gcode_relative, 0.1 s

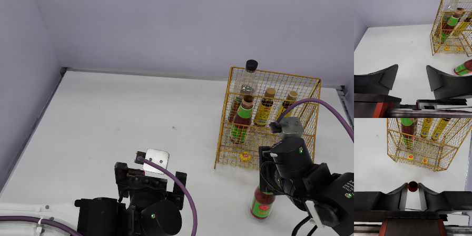R 233 -190 188, 75 8 -65, 14 -99 4, 31. L 200 78 191, 97 -6 -25, -7 -100 -2, 83. Camera -107 -1 777, 64 7 -77, 10 -100 0

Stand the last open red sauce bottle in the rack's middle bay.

T1 G91 G1 X2.5 Y-1.6 Z13.4 A0.0 B0.0 C0.0 S0.0
T2 G91 G1 X0.0 Y0.0 Z0.0 A0.0 B0.0 C0.0 S83.9
